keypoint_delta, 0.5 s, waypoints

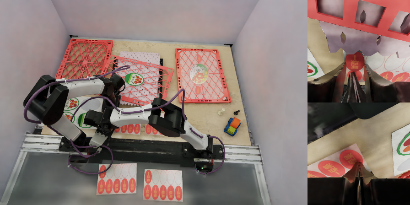R -214 853 305, -27 96 12, -89 -29 35, 0. L -204 847 361, -1 100 0, 100 1 -4, 32. Camera 867, 2 89 46, 100 -2 0

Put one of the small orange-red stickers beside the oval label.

R502510496507502494506504495 L502460505493500499507500497
